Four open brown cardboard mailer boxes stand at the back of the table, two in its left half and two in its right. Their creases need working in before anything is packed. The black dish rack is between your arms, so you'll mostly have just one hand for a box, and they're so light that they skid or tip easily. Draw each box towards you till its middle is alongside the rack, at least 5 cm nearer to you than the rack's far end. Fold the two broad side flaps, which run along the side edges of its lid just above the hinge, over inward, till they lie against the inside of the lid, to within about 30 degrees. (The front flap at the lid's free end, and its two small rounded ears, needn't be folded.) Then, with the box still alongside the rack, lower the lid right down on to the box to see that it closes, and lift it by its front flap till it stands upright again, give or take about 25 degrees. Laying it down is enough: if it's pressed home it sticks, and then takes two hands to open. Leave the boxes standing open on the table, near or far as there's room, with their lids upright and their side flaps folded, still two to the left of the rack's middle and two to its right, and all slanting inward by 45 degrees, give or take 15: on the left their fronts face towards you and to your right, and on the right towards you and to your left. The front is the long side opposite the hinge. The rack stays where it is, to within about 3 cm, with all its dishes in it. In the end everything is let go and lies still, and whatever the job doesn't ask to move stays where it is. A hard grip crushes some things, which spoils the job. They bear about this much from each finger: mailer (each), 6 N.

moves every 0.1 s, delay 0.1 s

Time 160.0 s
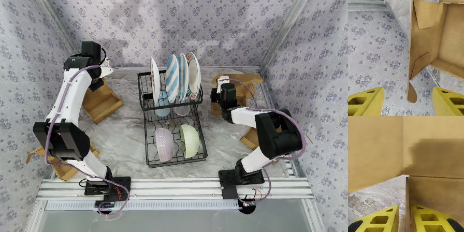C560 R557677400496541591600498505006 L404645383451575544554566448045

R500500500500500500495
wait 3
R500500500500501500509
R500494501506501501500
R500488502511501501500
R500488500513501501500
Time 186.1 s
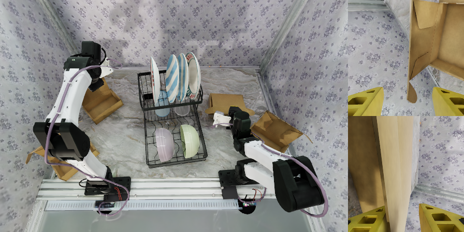C560 R573685369508539592502408539030 L404645383451575544554566448045

R499506504
R498506502
R498505502504499501500
R498504501505499501500
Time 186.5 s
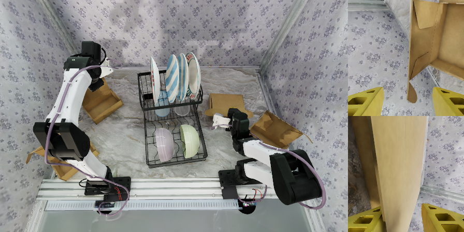C560 R573690368508542590501409542030 L404645383451575544554566448045

R498501502505499501500
R498497503506499501500
R497494504506499501500
R497495504505499501500
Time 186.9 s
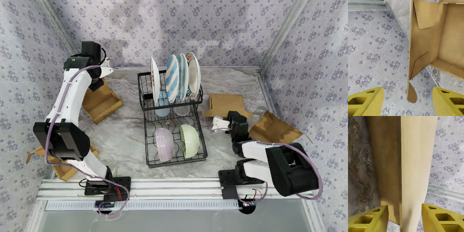C560 R574693367508542590501409542030 L404645383451575544554566448045

R498496503505499501500
R498496503504500501500
R498495503504500501500
R498493505504500501500
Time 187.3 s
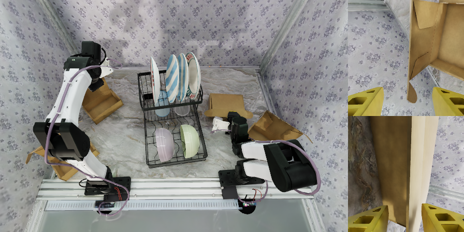C560 R574694366508542591502409542030 L404645383451575544554566448045

R498493504504499501500
R498495504503499500500
R497495504503499500500
R498496503
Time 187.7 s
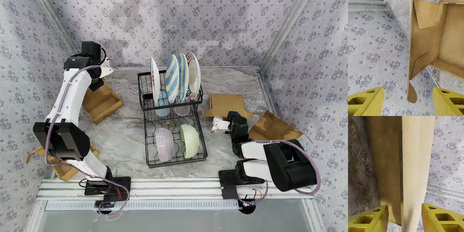C560 R574693367508540591502408540030 L404645383451575544554566448045

R498496502
R498497502
R498499501
hold
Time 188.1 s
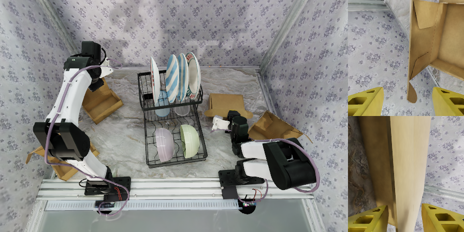C560 R573692367508538592502408538030 L404645383451575544554566448045

hold
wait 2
R500494501500500500495
R501487503501500500495
R501481504501500500495
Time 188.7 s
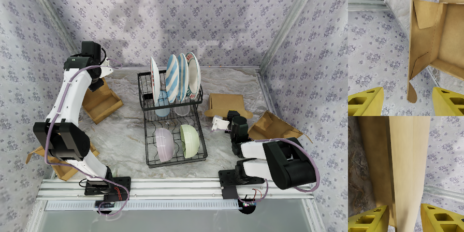C560 R573692367507538592502408538027 L404645383451575544554566448045

R500477506501500500495
R501478508499500499495
R501481509498500499495
R502484509497500499495
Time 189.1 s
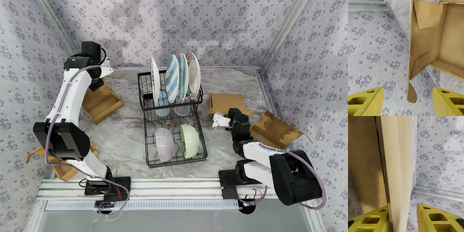C560 R573685369507535594503406534020 L404645383451575544554566448045

R502484509496500499495
R502482510496499500495
R503479511496499500495
R504478512495500500495
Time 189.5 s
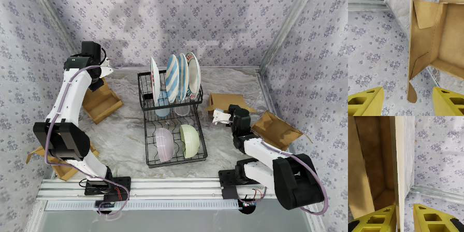C560 R573680372508537593502407536012 L404645383451575544554566448045

R502479513494499500495
R502478515493499501495
R502479516491498501495
R503478518488498502500
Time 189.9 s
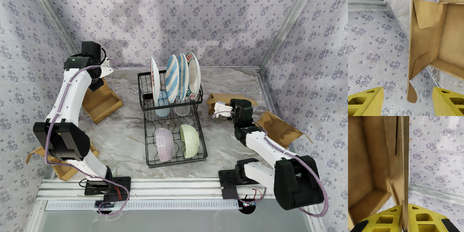C560 R573673377509539592503408539003 L404645383451575544554566448045

R502476519485498502500
R502469514483498502500
R501465507481498502500
R500462494481498503509
